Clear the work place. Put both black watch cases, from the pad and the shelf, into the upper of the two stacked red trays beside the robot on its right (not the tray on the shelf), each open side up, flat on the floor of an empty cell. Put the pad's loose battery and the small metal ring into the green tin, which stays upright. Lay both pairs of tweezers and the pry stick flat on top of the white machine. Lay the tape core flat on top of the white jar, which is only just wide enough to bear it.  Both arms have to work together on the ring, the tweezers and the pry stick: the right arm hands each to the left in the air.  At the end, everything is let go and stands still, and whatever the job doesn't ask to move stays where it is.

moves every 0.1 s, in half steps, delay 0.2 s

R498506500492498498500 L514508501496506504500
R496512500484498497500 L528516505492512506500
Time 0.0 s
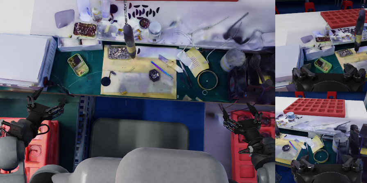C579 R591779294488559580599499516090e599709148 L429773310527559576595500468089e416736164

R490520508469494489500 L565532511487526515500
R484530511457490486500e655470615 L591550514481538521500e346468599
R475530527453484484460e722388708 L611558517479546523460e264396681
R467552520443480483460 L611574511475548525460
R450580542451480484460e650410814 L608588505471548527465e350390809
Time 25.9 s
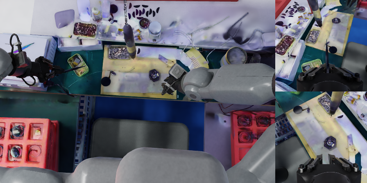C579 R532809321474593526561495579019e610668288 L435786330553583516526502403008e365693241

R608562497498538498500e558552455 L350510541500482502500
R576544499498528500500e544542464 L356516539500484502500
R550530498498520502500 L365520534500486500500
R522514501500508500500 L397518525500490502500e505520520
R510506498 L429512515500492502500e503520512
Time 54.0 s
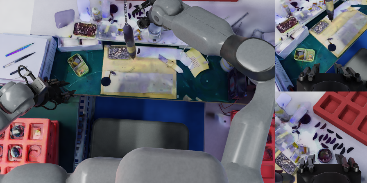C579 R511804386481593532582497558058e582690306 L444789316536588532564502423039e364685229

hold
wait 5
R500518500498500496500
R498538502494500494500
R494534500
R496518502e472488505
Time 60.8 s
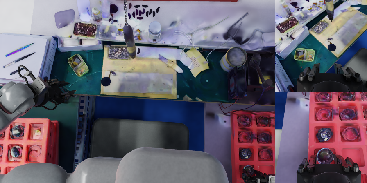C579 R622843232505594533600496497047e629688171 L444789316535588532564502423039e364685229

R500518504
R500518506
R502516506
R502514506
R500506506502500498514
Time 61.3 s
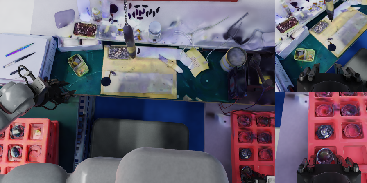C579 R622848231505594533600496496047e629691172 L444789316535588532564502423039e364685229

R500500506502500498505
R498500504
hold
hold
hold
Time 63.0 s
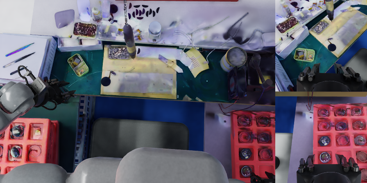C579 R622815232504594534600497497059e616664163 L444789316535588532564502423039e364685229

hold
hold
hold
hold
hold
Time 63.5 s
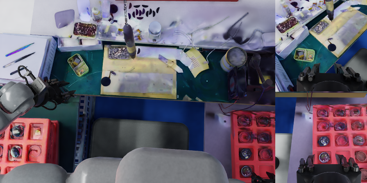C579 R622814232505594534600496496059e615663162 L444789316535588532564502423039e364685229

hold
hold
hold
hold
hold
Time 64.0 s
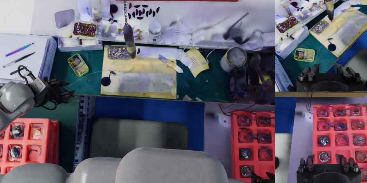C579 R622814232505594534600496496059e615663162 L444789316535588532564502423039e364685229

hold
hold
hold
hold
hold
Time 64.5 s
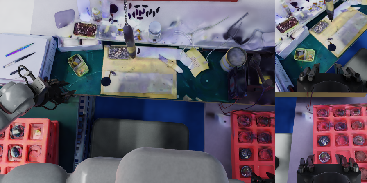C579 R622814232505594534600496496059e615663162 L444789316535588532564502423039e364685229

done
